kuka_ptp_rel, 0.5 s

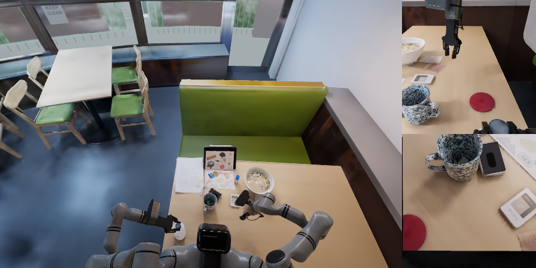R joints 41 65 -134 -108 -107 -68 187, 295 -209 115, 11 14 -98, 76 -64 0, 33. L joints 4 -85 84 93 74 96 -94, 188 172 191, 0 -82 -58, -100 0 0, 30. Camera -73 56 1288, 65 2 -76, 6 -100 2

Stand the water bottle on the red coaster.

R: GRIP(34.0)
L: PTP_REL {A1 -0.26, A2 2.28, A3 -2.24, A4 2.91, A5 -3.32, A6 1.03, A7 -4.18}
L: GRIP(0.0)
